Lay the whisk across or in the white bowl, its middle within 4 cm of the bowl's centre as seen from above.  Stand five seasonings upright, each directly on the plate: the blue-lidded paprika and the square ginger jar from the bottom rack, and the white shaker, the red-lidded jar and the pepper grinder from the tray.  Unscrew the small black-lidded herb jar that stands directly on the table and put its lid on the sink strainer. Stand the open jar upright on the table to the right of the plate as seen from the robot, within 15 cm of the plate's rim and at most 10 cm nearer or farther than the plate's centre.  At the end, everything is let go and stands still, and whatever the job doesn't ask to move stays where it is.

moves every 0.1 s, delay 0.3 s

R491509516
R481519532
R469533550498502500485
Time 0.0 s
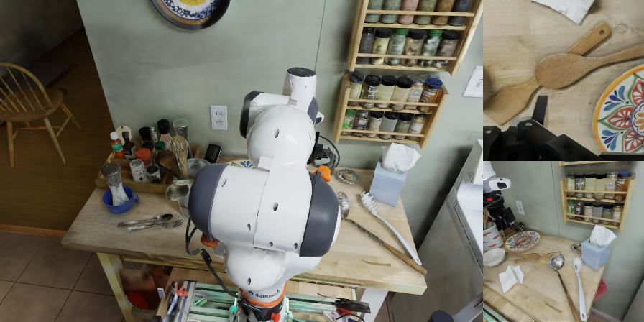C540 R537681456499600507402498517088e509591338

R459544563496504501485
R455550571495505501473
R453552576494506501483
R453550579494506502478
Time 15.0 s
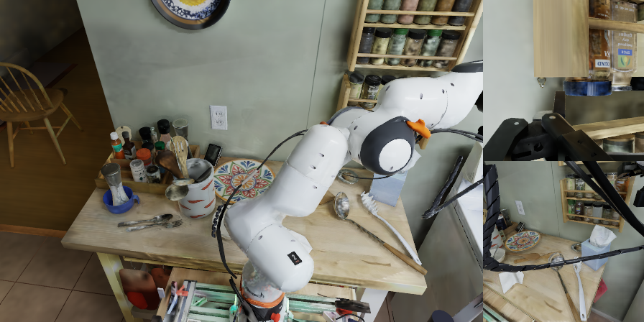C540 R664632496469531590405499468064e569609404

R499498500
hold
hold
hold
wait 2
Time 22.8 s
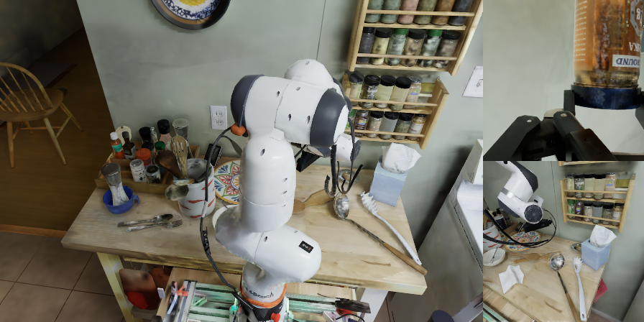C540 R524682515433528569429503430051e523584392

R481559511499498498490
R491547506502499498490
R495535504503500497490
R495521504504499497490
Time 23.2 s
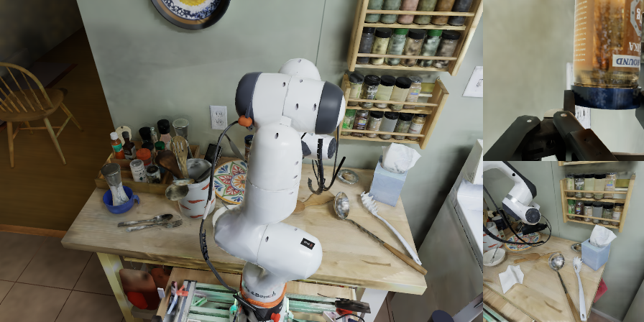C540 R510697521430535562433497426051e525587404

R495511504504499497490
R495500505504499497490
R495494504504500497490
R496494503503500497490
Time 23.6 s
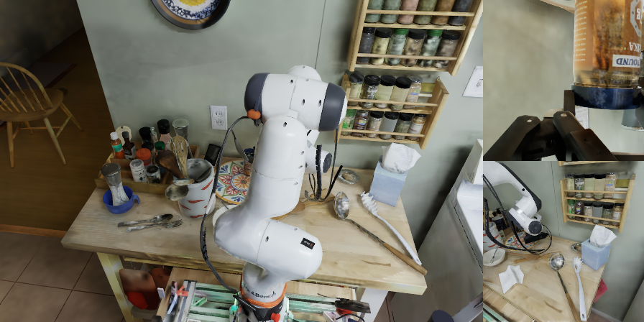C540 R509714521429536561433496425051e530593415

R495494502503499497490
R495494502503499497490
R495494502503499497490
R495494502503499498490
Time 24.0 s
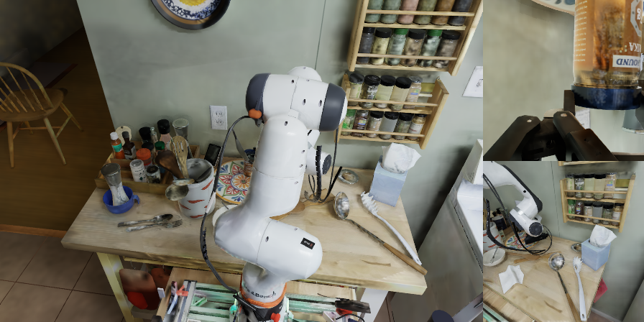C540 R509715522429535561433496426051e530594416

R496494501
R498494500
R500495500
R501495499
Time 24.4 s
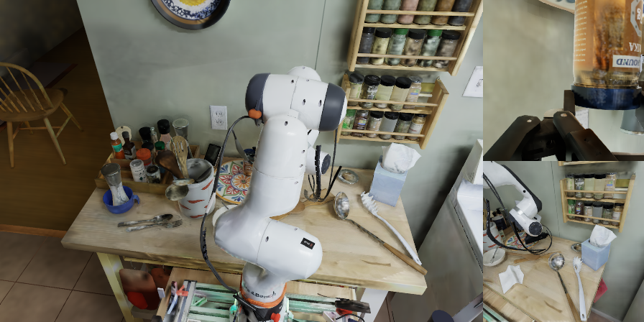C540 R508714522430535562434499425051e530594417

R501496499
R501497498
R501498498
R500499497
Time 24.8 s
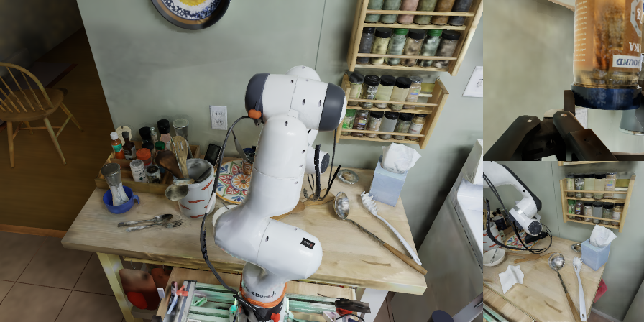C540 R507714523429535562434500425051e530594416

R500500497
R499500497
R499500497
R499500498
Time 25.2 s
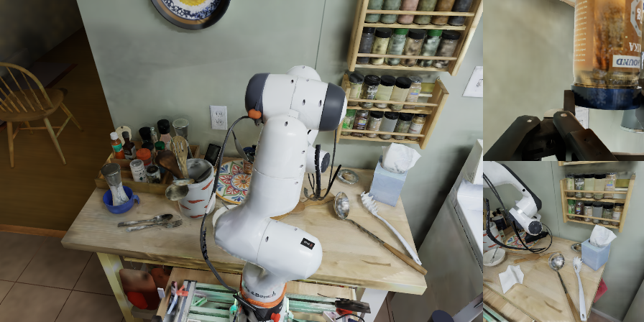C540 R508713523430535562434501425051e530594416

hold
hold
hold
hold
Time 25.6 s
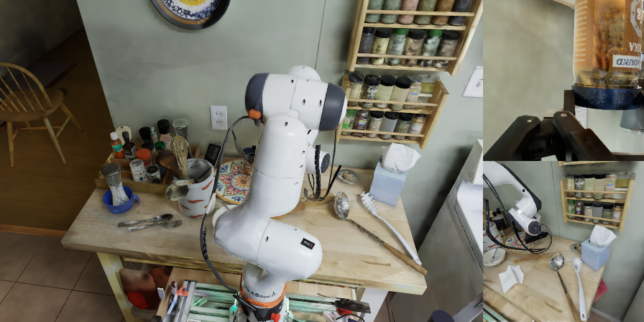C540 R508713522430535562434500425051e530594416

R500504499
R501508499
R501508499
R501507500
R501505501500500500516
R501504502500500500516
R501503502500500500516
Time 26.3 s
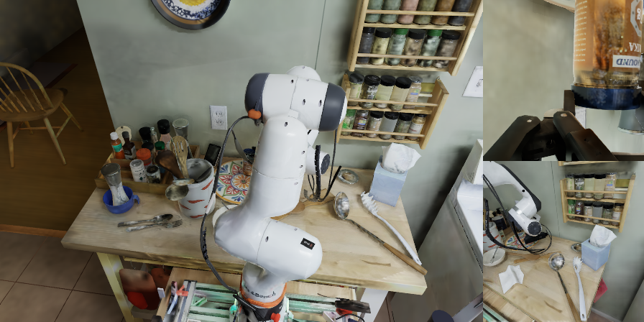C540 R507714522430535562434500425051e530594416

R501502502500500500509
R501488502
R501473502
R512458497
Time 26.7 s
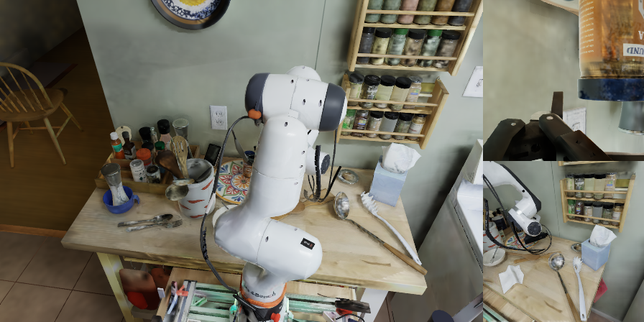C540 R508714521430535562434500425067e530594415

R522447491500501501500
R541444478500501501500
R557447467500501502500
R568453459500502503500
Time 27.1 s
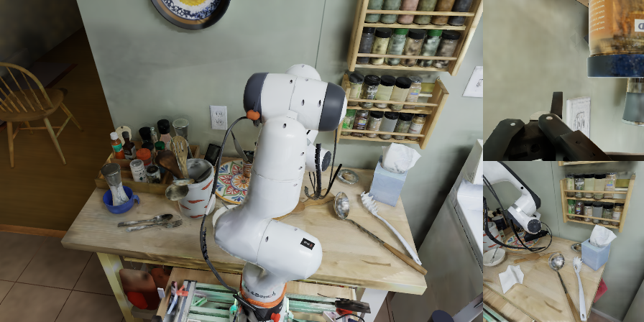C540 R509708523430534563433501426067e529592412

R572459457500502504500
R572463457499502504500
R570466459499502504500
R569466462499502503494
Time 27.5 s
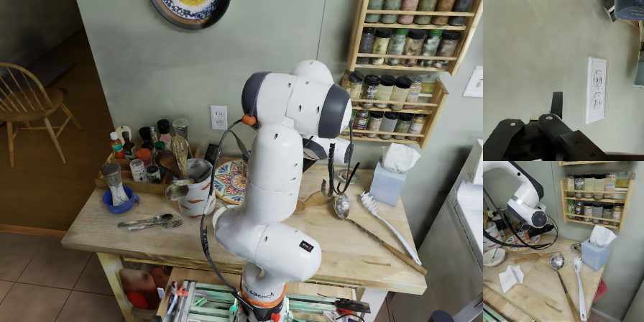C540 R527693517432532566431503428067e528587401

R569465465499501503494
R570461469499501503495
R571459471498501503500
R571457474498502503500
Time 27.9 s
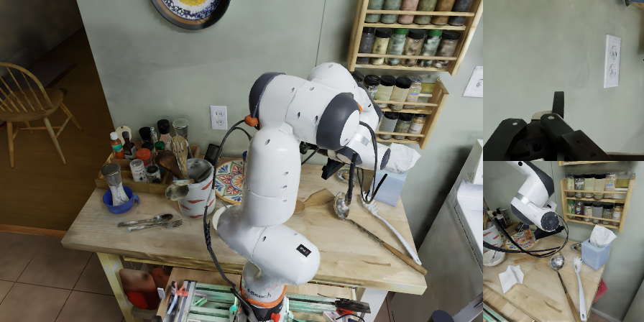C540 R550682506435527571427503432063e530585394

R570455476498502503500
R570455480498501503500
R570456483497501503500
R573459488497501502494
